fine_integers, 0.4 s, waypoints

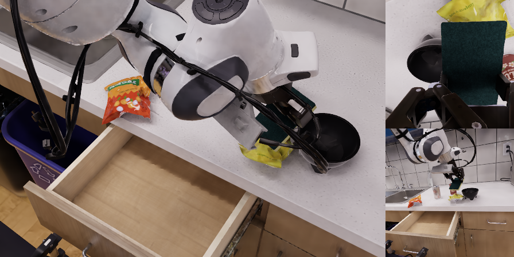R 593 -183 329, 47 -15 -87, 28 96 -1, 61. Camera 17 -383 953, 54 38 -75, 57 -82 0
59283,-18301,32923,3728,25993,-1200,6109

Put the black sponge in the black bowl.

68258,-26303,32492,4803,24539,-1539,2068
